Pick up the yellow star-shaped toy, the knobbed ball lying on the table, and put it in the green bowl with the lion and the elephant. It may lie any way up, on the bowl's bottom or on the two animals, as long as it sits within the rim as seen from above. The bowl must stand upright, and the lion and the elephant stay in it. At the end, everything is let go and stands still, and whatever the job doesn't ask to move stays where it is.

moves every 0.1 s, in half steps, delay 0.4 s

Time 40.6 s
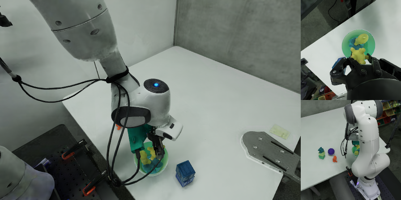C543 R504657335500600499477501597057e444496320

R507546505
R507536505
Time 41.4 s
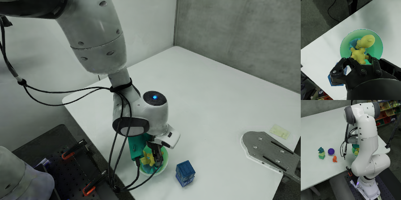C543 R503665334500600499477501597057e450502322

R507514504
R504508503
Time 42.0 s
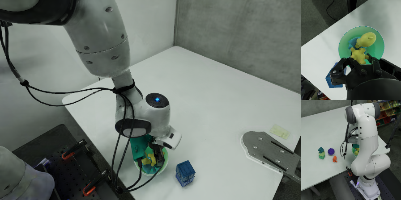C543 R504668335499600500477500597057e453504322

R498496498
R498496498
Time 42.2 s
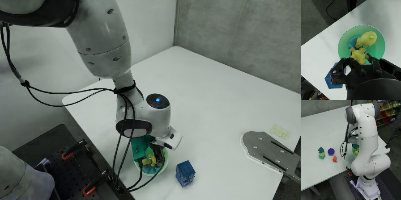C543 R504668335499600500477500597057e453505322

R498496498
R498496498
R498496498
R498496498
R498496498500500500530
R498496498500500500530
R498496498500500500530
R498496498500500500522
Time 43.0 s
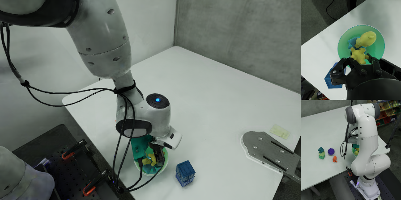C543 R504668335499600500477500597057e453505322

R498496498500500500512
R496496497
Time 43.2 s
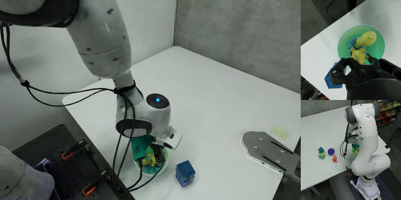C543 R505668335499600500477500597061e453505322

R496498497
R496498497
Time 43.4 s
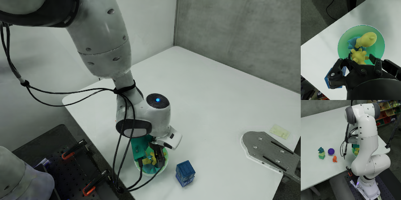C543 R505668335499600500477500597080e453505322

hold
hold
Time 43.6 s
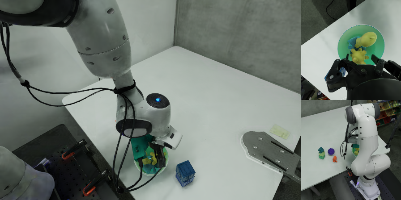C543 R505668336500600500477500597088e453505322

hold
hold
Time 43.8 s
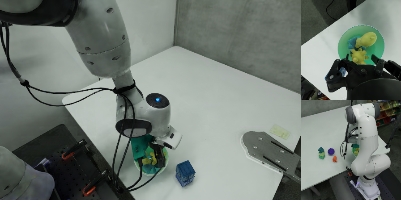C543 R504668335500600500477500597088e453504322

hold
R489482496
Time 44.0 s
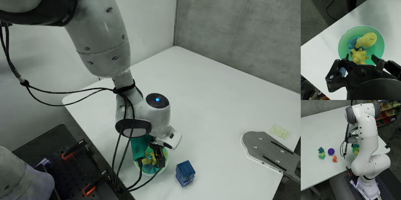C543 R504667335499600500477500597088e453504321

R477462491
R479428494
R482398497
R485376503
R485364505
R494374511
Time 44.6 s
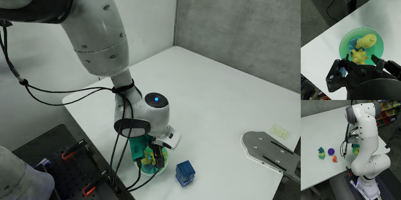C543 R503666334500600500477500597088e451502321

R504390513
R502430511
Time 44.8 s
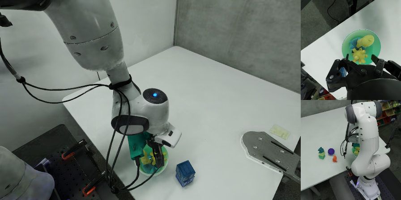C543 R504657333500600500476500597088e445496319

R499464506
R496490501
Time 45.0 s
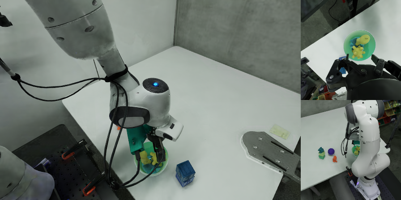C543 R504650334501600500475500597088e440492316

R494504499
R496504501
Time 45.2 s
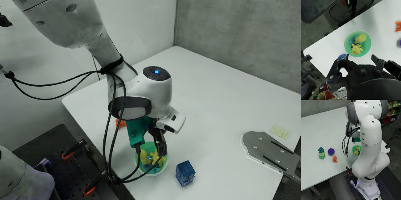C543 R505639335501600502475498597088e433487312

hold
R504502501
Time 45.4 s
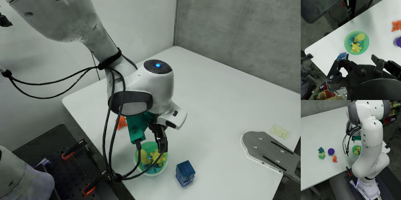C543 R505638335500600502475498597088e432486311

R506502499
R506502499
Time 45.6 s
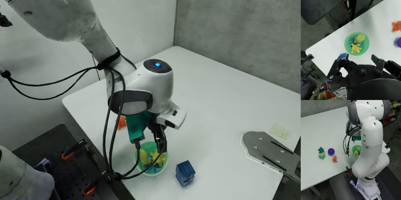C543 R504638335500600501476499597088e431486311

R506502499
R504502501
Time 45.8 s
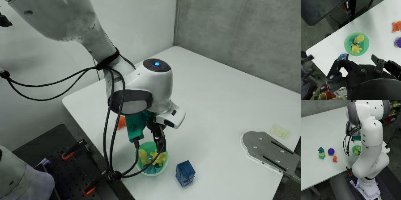C543 R504638335499600500476500597088e431486311

R504502501
R504502501
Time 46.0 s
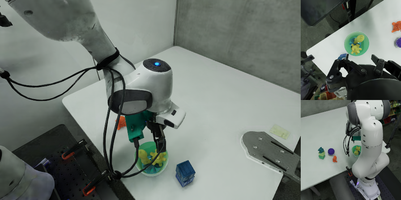C543 R504638335499600500477500597088e431486311

R506502501
R504502501
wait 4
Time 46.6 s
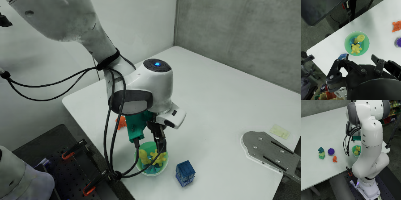C543 R504638335500600500477500597088e432486312

hold
hold
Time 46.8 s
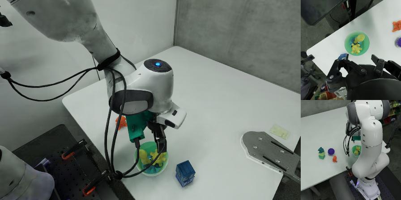C543 R504638335500600500477500597088e432486312

hold
hold
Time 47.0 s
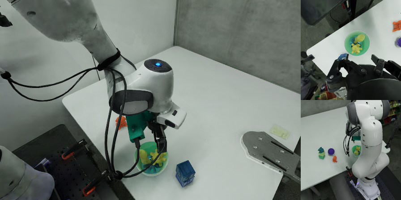C543 R504638335500600500477500597088e432486312

done
